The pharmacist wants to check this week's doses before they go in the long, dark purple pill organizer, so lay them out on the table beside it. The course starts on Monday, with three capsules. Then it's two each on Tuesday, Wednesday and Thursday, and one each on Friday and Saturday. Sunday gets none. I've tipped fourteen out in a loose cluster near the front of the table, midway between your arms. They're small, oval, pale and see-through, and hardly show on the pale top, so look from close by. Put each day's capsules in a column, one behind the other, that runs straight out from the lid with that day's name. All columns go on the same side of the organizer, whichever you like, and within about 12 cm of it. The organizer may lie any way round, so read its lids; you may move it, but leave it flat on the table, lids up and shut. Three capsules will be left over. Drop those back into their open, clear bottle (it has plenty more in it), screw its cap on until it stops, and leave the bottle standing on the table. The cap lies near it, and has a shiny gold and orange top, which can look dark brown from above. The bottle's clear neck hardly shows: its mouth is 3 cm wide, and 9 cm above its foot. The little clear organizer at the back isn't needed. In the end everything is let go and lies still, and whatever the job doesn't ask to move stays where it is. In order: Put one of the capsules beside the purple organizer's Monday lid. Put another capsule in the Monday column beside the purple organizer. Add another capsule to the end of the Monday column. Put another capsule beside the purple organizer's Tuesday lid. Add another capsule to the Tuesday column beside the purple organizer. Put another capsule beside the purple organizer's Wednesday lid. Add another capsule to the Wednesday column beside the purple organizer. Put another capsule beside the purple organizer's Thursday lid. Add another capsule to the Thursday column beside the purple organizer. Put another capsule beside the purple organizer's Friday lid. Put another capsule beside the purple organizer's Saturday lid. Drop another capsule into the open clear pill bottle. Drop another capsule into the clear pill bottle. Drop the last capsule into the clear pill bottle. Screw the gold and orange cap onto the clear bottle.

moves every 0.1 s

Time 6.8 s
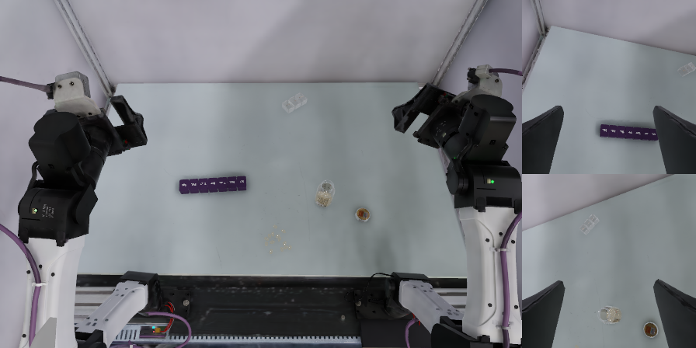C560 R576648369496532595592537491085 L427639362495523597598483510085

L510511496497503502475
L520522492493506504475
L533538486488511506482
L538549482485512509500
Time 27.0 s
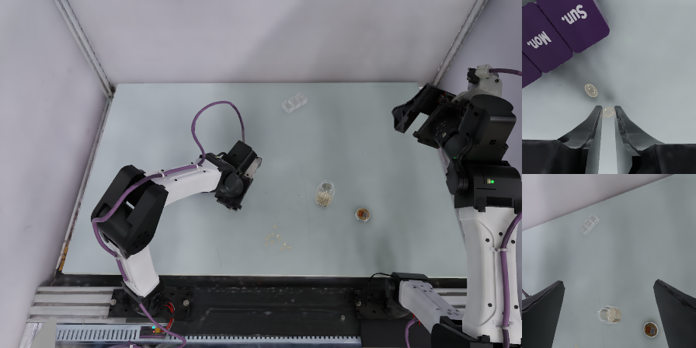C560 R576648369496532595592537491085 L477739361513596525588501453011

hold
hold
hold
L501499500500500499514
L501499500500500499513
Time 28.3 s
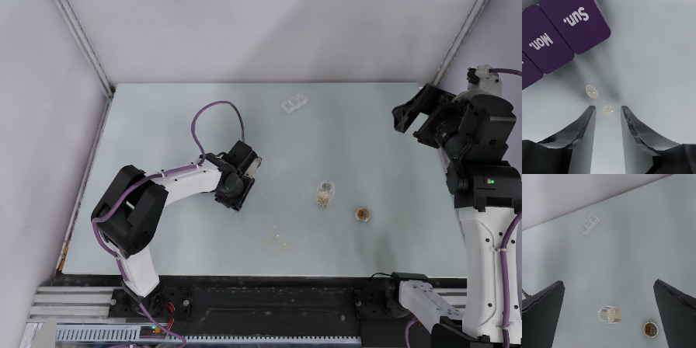C560 R576648369496532595592537491085 L477739362513596526588501453023

L500478500
L507470497501502500500
L516463497502504499500
L538467489502511499500
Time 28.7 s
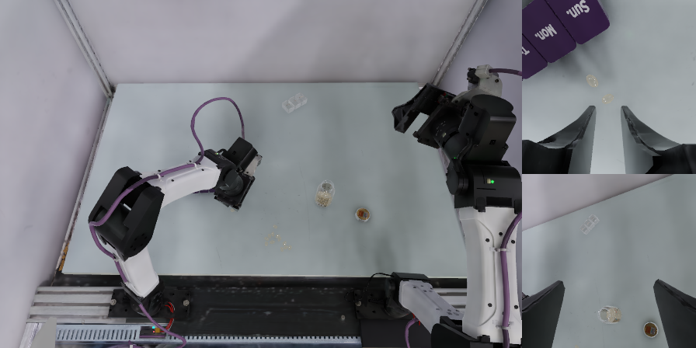C560 R576648369496532595592537491085 L478734361513596525588501452023

L554477479501516499500
L565487470500520500500
L566496468499521501500
L557505472498518503500
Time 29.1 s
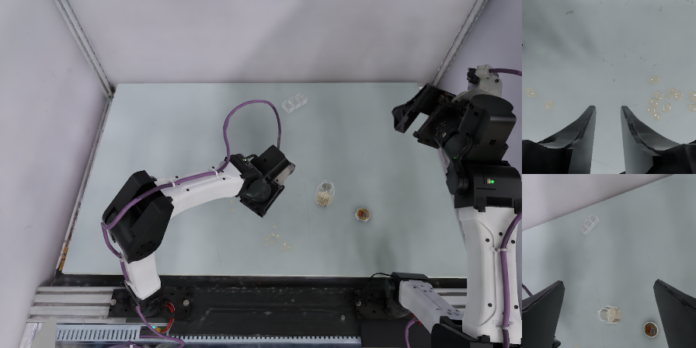C560 R576648369496532595592537491085 L495729354520595524578500437023

L549507477498515503500
L532510485499510502500
L518512492499506501500
L508508497500503501500
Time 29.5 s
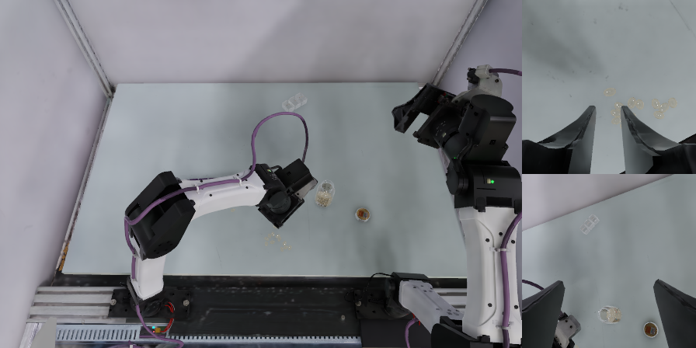C560 R576648369496532595592537491085 L507733347520596520569501428023

L506505500
L505504500
L504504499
L503504499
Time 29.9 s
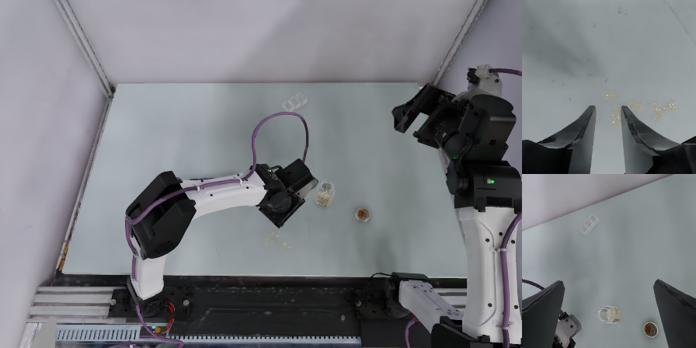C560 R576648369496532595592537491085 L507733348521596521569501428023

L503504499
L503503499
L502501500
L503498501
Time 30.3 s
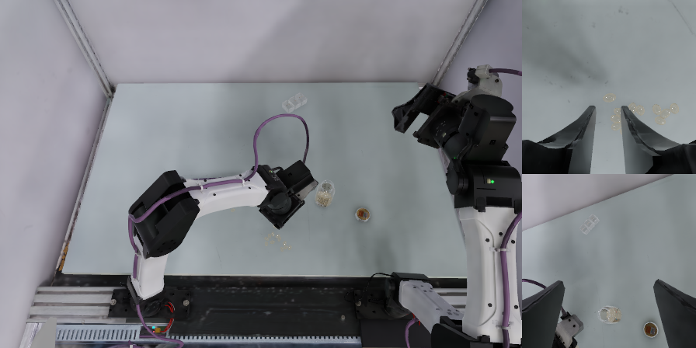C560 R576648369496532595592537491085 L507735347520596520569501428023

L503497501
L503497501
L503497501
L502497502
L502497502
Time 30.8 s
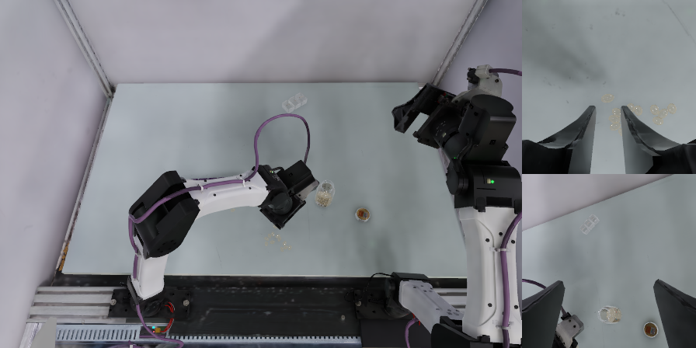C560 R576648369496532595592537491085 L508735347520596520569501427023

L500498501
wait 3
L499504500
L499508500
L498511500
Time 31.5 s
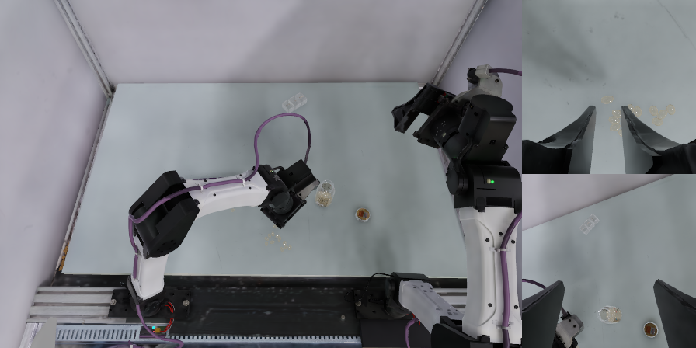C560 R576648369496532595592537491085 L509734348521596521568501427023

L497514500
L495517499
L493520497
L492522496498500503500
